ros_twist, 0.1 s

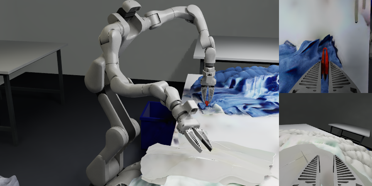R 755 -564 201, 77 -52 -37, -50 -85 16, 44. L 449 283 62, 4 -8 -100, -92 -40 0, 21. Base. Camera 1160 -1714 878, -50 80 -34, 85 53 0

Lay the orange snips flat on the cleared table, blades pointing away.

right_twist: {linear: {x: 0.000, y: 0.000, z: 0.000}, angular: {x: 0.00, y: 0.00, z: 0.00}}
right_gripper: {position: 0.047}
left_twist: {linear: {x: -0.002, y: -0.002, z: 0.040}, angular: {x: 0.00, y: 0.00, z: 0.00}}
left_gripper: {position: 0.012}
cmd_vel: {linear: {x: 0.000, y: 0.000}, angular: {z: 0.00}}
